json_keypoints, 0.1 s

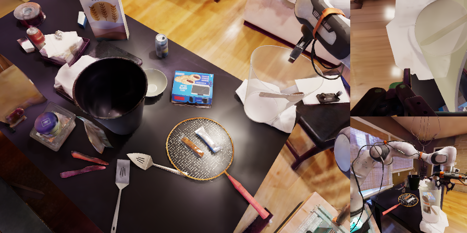R 532 -490 305, 0 1 -100, -15 99 1, 54. Camera 373 244 959, 35 -30 -89, -65 -76 0
{"arm": {"points": [532.6, -491.1, 424.8, 537.9, -526.4, 304.4, 526.9, -453.2, 305.2]}}

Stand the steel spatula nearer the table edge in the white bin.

{"arm": {"points": [532.7, -490.7, 428.3, 538.0, -525.7, 307.9, 527.0, -453.1, 308.7]}}
